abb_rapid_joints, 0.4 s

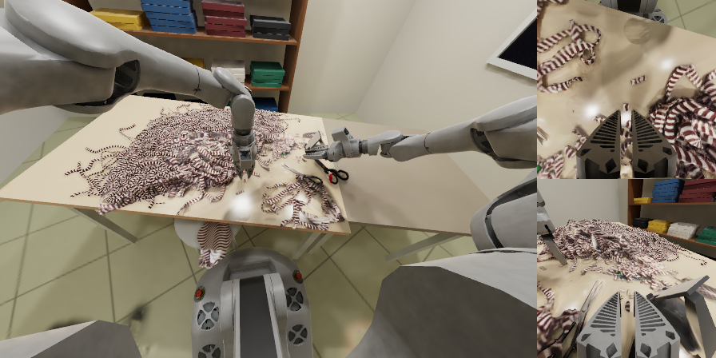R joints 45 -61 -153 -66 90 28 41, 615 -321 51, 51 63 -59, 78 -63 0, 30. L joints -46 7 125 -63 -1 -34 -56, 524 -4 21, 2 0 -100, -3 100 0, 23. Base. Head -10 51. Camera 47 13 591, 61 -16 -78, -15 -98 9
T_ROB_R: MoveAbsJ [45.2,-60.9,-153.5,-65.9,89.9,27.5,41.1], vmax, fine, tool0;
T_ROB_R: g_MoveTo 29.8;
T_ROB_L: MoveAbsJ [-46.0,6.6,125.1,-63.1,-1.3,-34.0,-56.0], vmax, fine, tool0;
T_ROB_L: g_MoveTo 23.4;
Set_base [0.0,0.0,0.0];
Set_head [-10.3,51.5];

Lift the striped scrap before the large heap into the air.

T_ROB_R: g_MoveTo 31.4;
T_ROB_L: MoveAbsJ [-45.8,6.5,125.1,-62.8,-1.2,-34.0,-55.8], vmax, fine, tool0;
T_ROB_L: g_MoveTo 24.4;
Set_head [-10.3,51.4];
